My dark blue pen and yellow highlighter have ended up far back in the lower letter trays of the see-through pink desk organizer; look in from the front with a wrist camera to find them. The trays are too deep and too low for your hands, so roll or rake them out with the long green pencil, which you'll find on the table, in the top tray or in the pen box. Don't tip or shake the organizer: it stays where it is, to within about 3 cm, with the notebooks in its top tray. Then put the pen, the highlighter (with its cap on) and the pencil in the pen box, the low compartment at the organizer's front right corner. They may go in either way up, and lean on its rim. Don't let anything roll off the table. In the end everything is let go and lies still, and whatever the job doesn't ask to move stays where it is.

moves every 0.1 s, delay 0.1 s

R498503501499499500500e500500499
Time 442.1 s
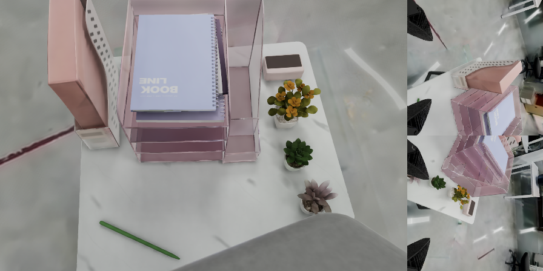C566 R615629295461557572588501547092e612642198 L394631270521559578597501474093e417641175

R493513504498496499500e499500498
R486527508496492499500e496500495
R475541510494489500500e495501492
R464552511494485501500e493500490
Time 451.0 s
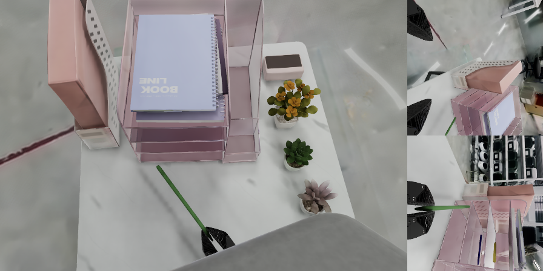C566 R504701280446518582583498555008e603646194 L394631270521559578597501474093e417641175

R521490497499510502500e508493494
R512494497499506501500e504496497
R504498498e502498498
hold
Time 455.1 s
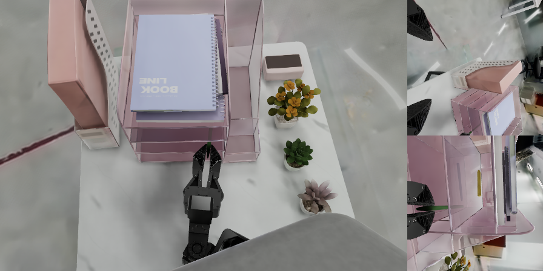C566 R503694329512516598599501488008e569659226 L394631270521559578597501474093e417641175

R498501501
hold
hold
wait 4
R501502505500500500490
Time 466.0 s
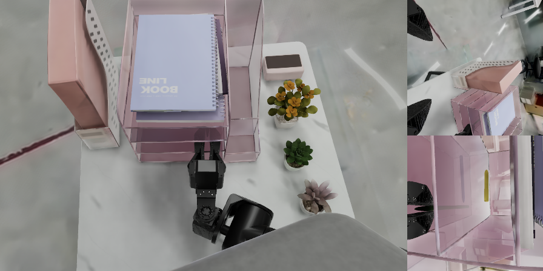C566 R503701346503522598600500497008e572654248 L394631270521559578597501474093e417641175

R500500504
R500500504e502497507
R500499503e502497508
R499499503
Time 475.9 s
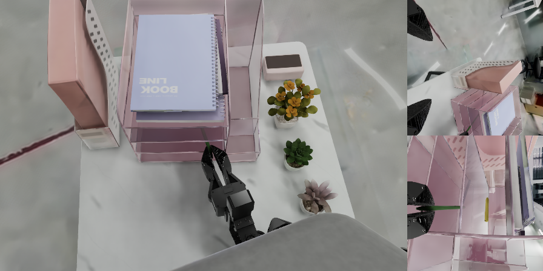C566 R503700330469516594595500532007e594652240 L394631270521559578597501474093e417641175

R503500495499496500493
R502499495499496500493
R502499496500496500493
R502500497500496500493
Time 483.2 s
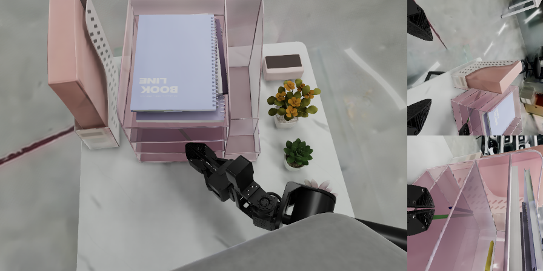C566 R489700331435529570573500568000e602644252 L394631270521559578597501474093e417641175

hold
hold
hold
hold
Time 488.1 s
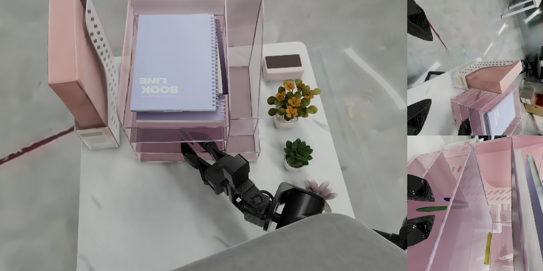C566 R489702338439521576578501562021e594648251 L394631270521559578597501474093e417641175

R501500501500500500489
R501500500500500500491
R500500500500500500493
R500500500500500500495
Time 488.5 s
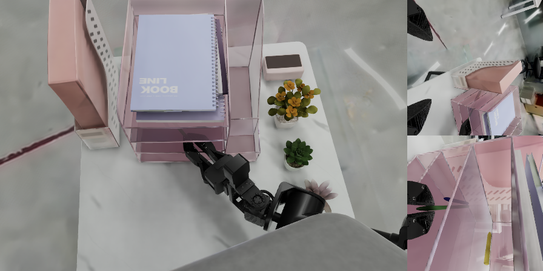C566 R489702338439521576578501562008e594648251 L394631270521559578597501474093e417641175

R500500500500500500495
R500500500500500500495
R500500500500500500495
R500500500500500500504
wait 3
R497498505498500498490
R495497510497500497493
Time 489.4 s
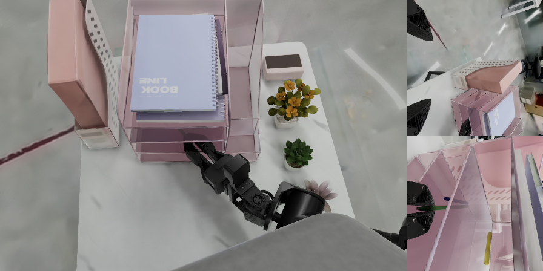C566 R489702339439522576578501562007e594648252 L394631270521559578597501474093e417641175

R496496508
R500496497499498500493
R503497489499496500493
R503499490499496499493
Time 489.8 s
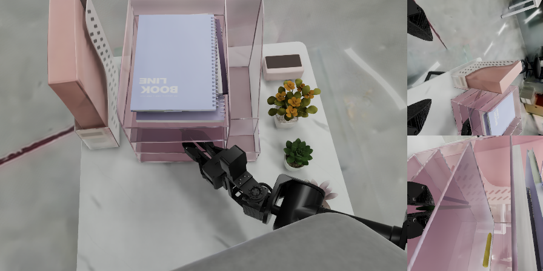C566 R488701340438525575577500564007e595646254 L394631270521559578597501474093e417641175

R501500488
R499498486499498499493
R499499483498498499493
R500498483498498500493
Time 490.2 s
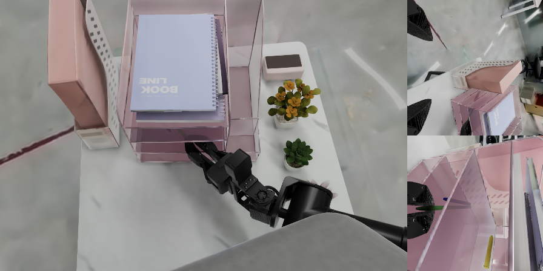C566 R490701336437527572575500566007e600645253 L394631270521559578597501474093e417641175

R500499482499497499493
R500501487
R498500487
R498500484499500500493
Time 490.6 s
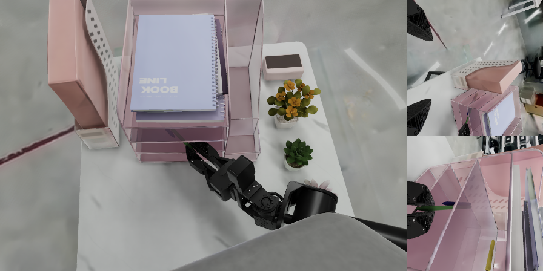C566 R491700330436529571574499567007e603644252 L394631270521559578597501474093e417641175

R497501482
R497500484498499500493
R498500485
R498500487
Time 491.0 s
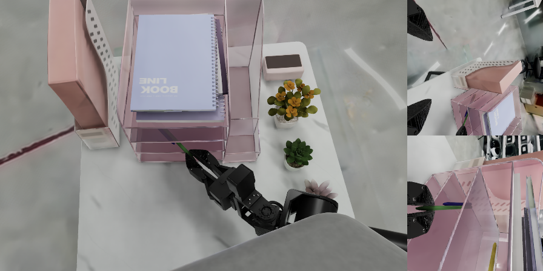C566 R490700326436530570574500567007e605643250 L394631270521559578597501474093e417641175

R498501487499500499493
R498500488
R498500489
R498500490
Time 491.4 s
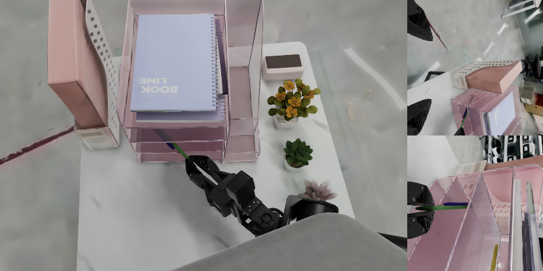C566 R491700321436531570574500567007e606643249 L394631270521559578597501474093e417641175

R498500490
R498500491499499500494
R498500492
R498500493
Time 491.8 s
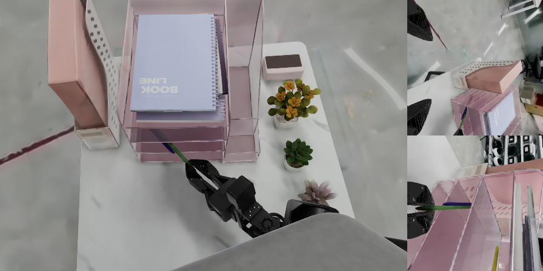C566 R491700319436532570574500567007e606643249 L394631270521559578597501474093e417641175

R498501492
R498500493
R498500493
R498500494499499499494
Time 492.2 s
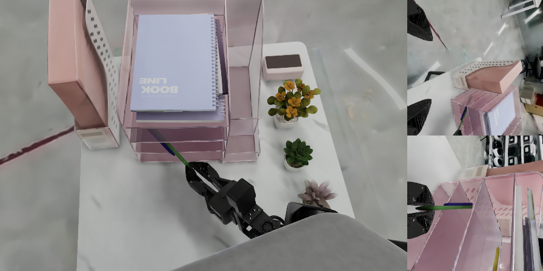C566 R491700318436532570574500567007e607643248 L394631270521559578597501474093e417641175

R498500494
R498499495
R498500495
R498500495
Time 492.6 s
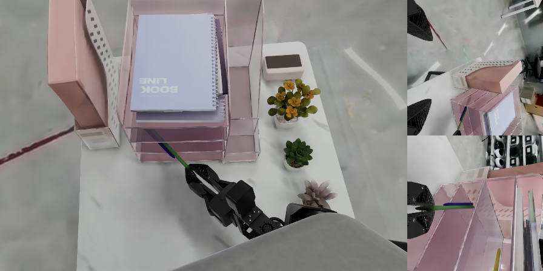C566 R490700316436533569574500568007e607643248 L394631270521559578597501474093e417641175

R498500494
R498500494
R498500495
R499500495
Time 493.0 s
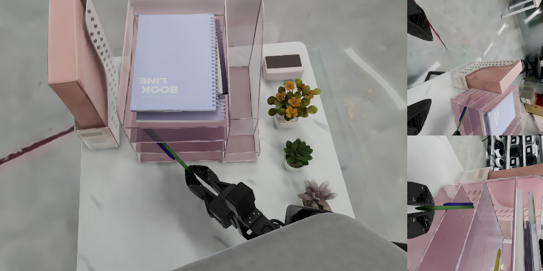C566 R490700316436533569574500568007e607643248 L394631270521559578597501474093e417641175

R499500494
R498500494
R498499495
R498499497
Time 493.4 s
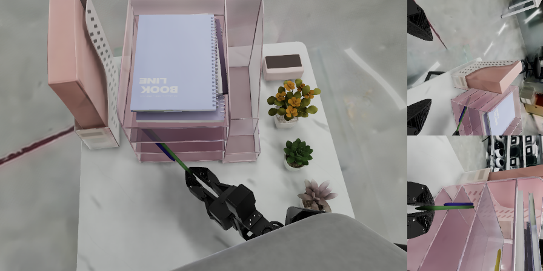C566 R490700315436533569574500568007e608643247 L394631270521559578597501474093e417641175

R498500497
R499500498
R499500498
R499500498
R499500498
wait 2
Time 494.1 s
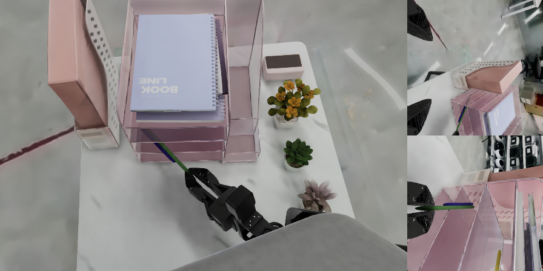C566 R490700314436533569573500568006e608643247 L394631270521559578597501474093e417641175

hold
hold
R506499495e505498498
R522497481502500499494e519490492
R542495464504500498494e534479484
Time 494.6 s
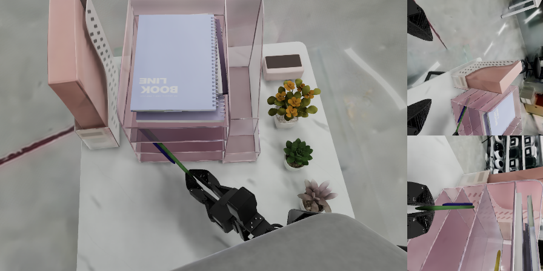C566 R492699312436532569573500568006e611641246 L394631270521559578597501474093e417641175

R556491447504500499494e545468477
R562483436e548459473
R560476432499500501494e545452473
R553469440498501503494e537452477
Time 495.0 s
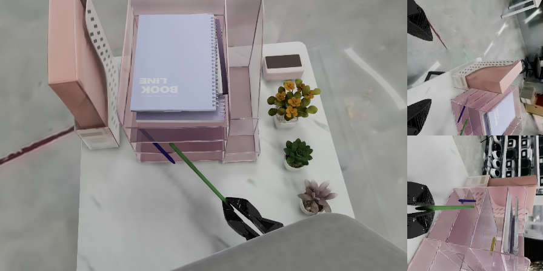C566 R515692291436528571573496568007e627628238 L394631270521559578597501474093e417641175

R541472454497502503494e526459482
R525482472498502501494e515473489
R510494489e505489496
R503499498
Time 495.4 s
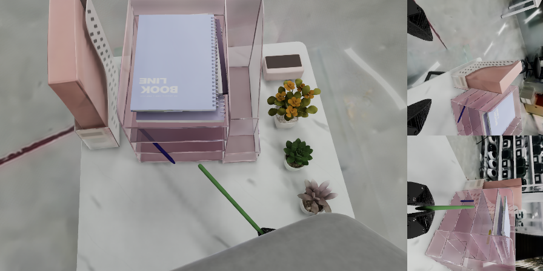C566 R529682275436528572575500567007e637614232 L394631270521559578597501474093e417641175

hold
R501500502
R501500502
R501500502
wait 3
R499501503e499502501
R494502511502502500494e495511503
R486504521506504501494e488524505
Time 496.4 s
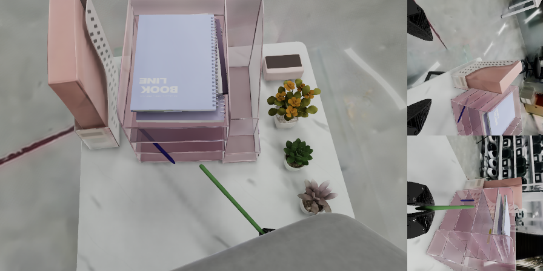C566 R530683276437528572575499566006e637615232 L394631270521559578597501474093e417641175

R479504532508506501494e480535508
R474503540509509501494e473540509
R470497548511512503494e465545510
R469493553511515504494e458547510
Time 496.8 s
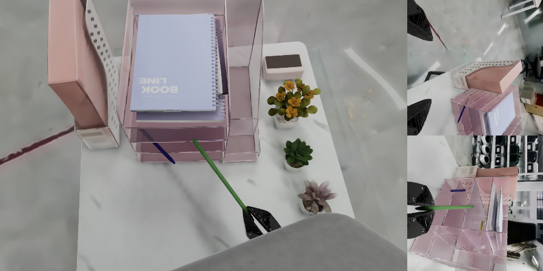C566 R521684290446518582582494556006e628628235 L394631270521559578597501474093e417641175

R470490554510518504494e452545509
R472485553509519504494e447541507
R476483550507520505494e445535506
R482483545504521505494e444529505
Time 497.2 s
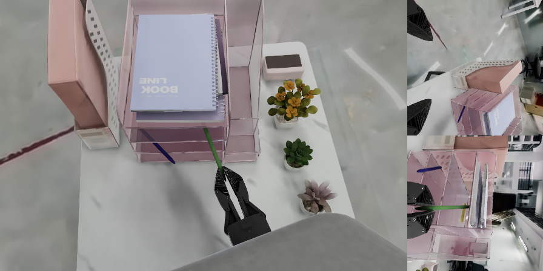C566 R508679314472502596596493528006e605647238 L394631270521559578597501474093e417641175

R485483538503520505494e446523503
R489484531501518505494e450517502
R493489523500516504494e458511501
R496492515499512503494e469507500
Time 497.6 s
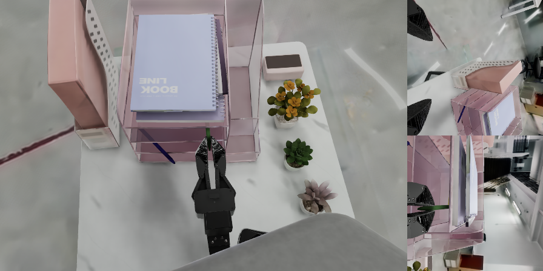C566 R503674326496500600600498504006e587655239 L394631270521559578597501474093e417641175

R498496508499507501494e482503500
R500498503e493501500
hold
hold
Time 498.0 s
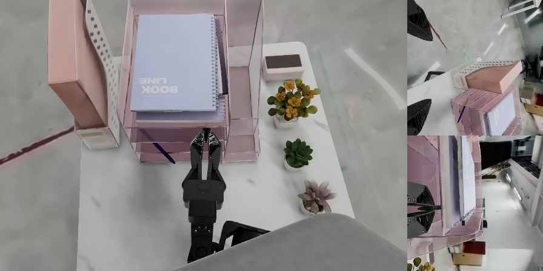C566 R502672329505501600600500495006e580657239 L394631270521559578597501474093e417641175

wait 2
R500504505499500500494
R501507510498500500494
R501507513497500500494
R501506514
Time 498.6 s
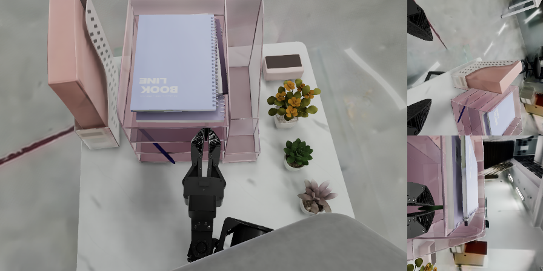C566 R502674332505504600600500495006e579657239 L394631270521559578597501474093e417641175

R501506513498500501494e496501497
R501507513497500501494e496501497
R502508512496500500494
R501506508
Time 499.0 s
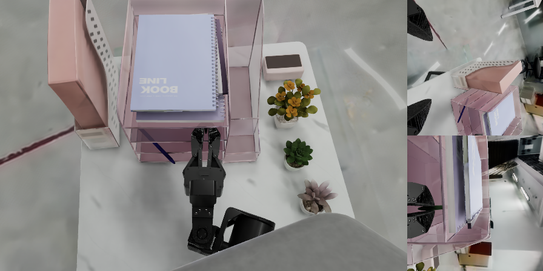C566 R502677337505507600600500495006e577657240 L394631270521559578597501474093e417641175

R501503509
R500505512498500501494
R501506514
R501504514498500500494
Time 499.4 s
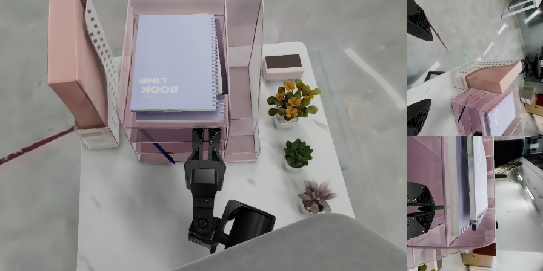C566 R502679341505510599600500495006e576656241 L394631270521559578597501474093e417641175

R501506514
R501504515498500500494
R501503508
R501500509e501496512
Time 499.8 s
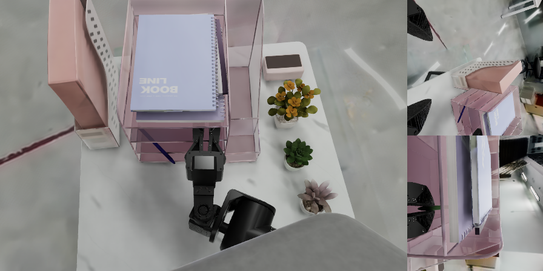C566 R503682346505513599600500495006e575656244 L394631270521559578597501474093e417641175

R500502512e501495514
R501501515500499500494
R500501514
R501501509
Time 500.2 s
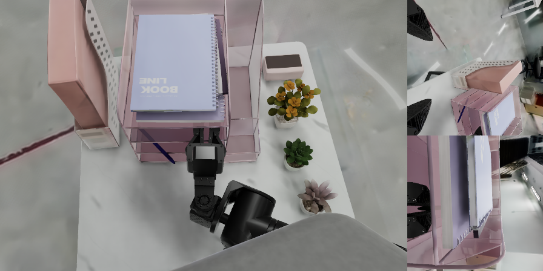C566 R503682351504513599600500496006e575654248 L394631270521559578597501474093e417641175

R497500499499496500494
R493500490498491500494e522496503
R493500487498489500494e526495503
R495500491499493500494
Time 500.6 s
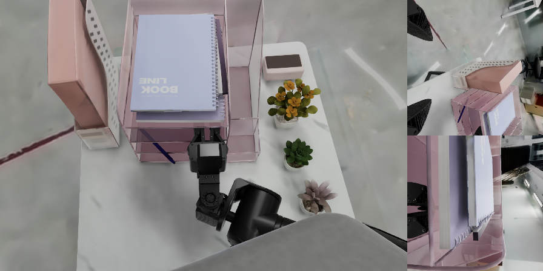C566 R502682350496515599600500504006e579653249 L394631270521559578597501474093e417641175

R495499492500494500494
R492500490499491500494
R494502490499491500494
R495501491499493500494
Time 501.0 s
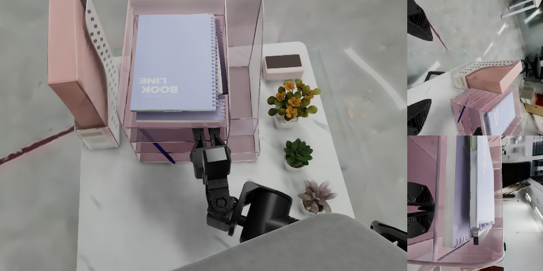C566 R499682347486516598599500515006e585652249 L394631270521559578597501474093e417641175

R496501491499493500494
R495500492499492500494
R496501493499492500494
R495500493500493500494
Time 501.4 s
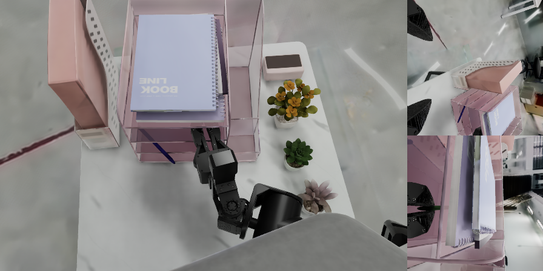C566 R498682344475517595597500525006e591650249 L394631270521559578597501474093e417641175

R497500494500495500494
R497500494500495500494
R497499495500494500494
R498500495499495500494
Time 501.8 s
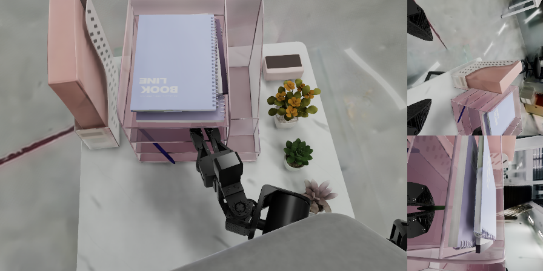C566 R497682342468517593595500533006e594649249 L394631270521559578597501474093e417641175

R498499496499496500494
R497500496500495500494
R497500496500496500494
R499500496500497500494
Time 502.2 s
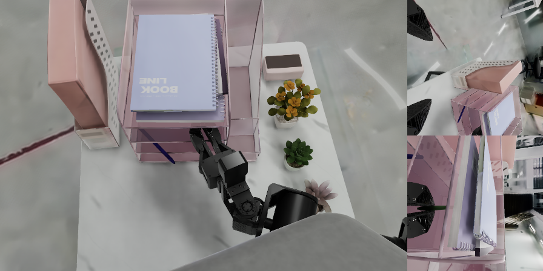C566 R496682341462517591592500538006e597648249 L394631270521559578597501474093e417641175

R498500496500496500494
R499500497
R498499497499497500494
R497500496499496500494
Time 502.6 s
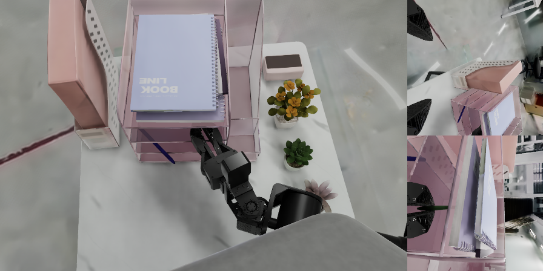C566 R496682340459518589591500542006e599647250 L394631270521559578597501474093e417641175

R498500497500496500494
R498500497500497500494
R498500497500497500494
R497500496500496500494
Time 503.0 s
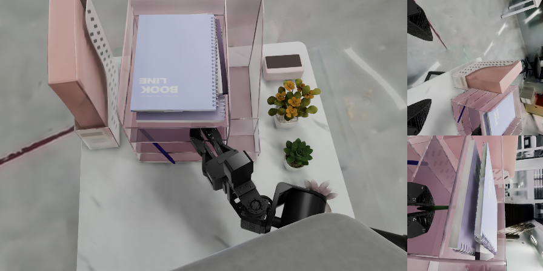C566 R495682339455518587589500546006e601646250 L394631270521559578597501474093e417641175

R498500497500496500494
R498499497499496501495
R499499497
hold
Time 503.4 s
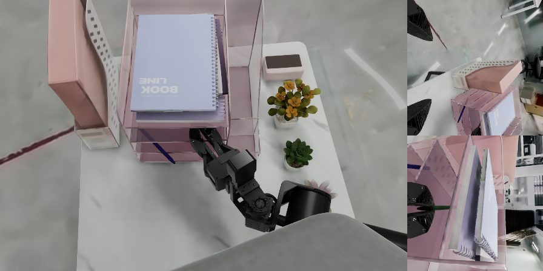C566 R494682338450518585586500551006e602645250 L394631270521559578597501474093e417641175

hold
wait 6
R496500505
R493501510500501499495
R492501513
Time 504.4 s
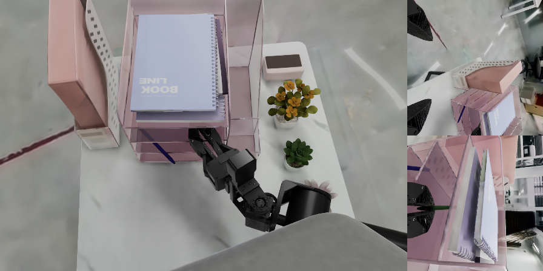C566 R493682338450518584586501551005e602645251 L394631270521559578597501474093e417641175

R493500514500502500495
R493500515
R492500515500502500495
R496500511
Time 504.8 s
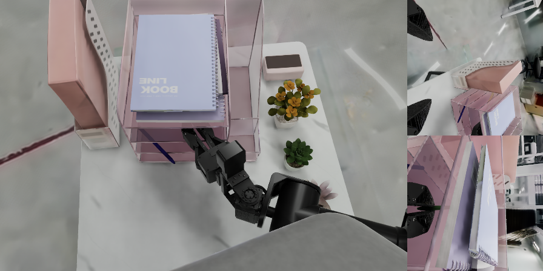C566 R489683343451519585587501550005e597646253 L394631270521559578597501474093e417641175

R496500510
R496501513
R494500515
R494500515
